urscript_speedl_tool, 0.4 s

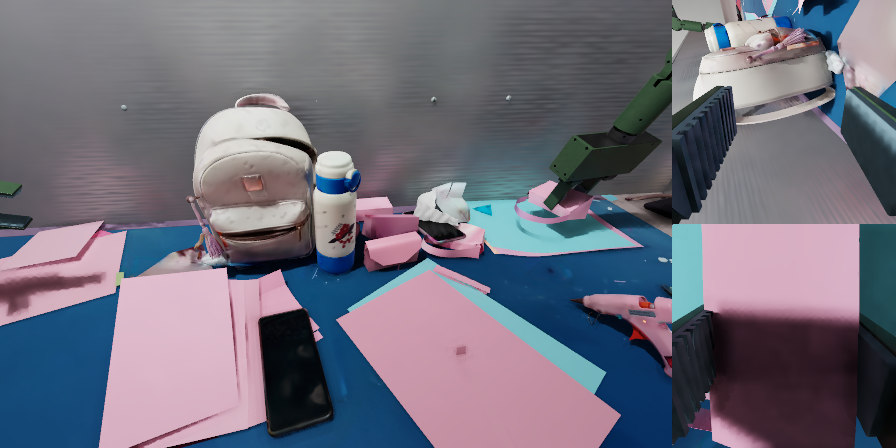R 478 310 536, -6 97 25, 97 0 24, 48. L -456 208 349, 91 34 25, -36 93 5, 53. Base. Head 0 34. Camera 394, 0 57 82, 100 0 0

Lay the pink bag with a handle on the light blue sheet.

speedl(in_tool([0.016, 0.035, 0.015, -0.09, 0.00, 0.26]), a=5) # right
rq_move(130) # right
speedl(in_tool([0.000, 0.000, 0.000, 0.00, 0.00, 0.00]), a=5) # left
rq_move(100) # left
set_base([0.000, 0.000, 0.000])
set_head([0.00, 0.00])
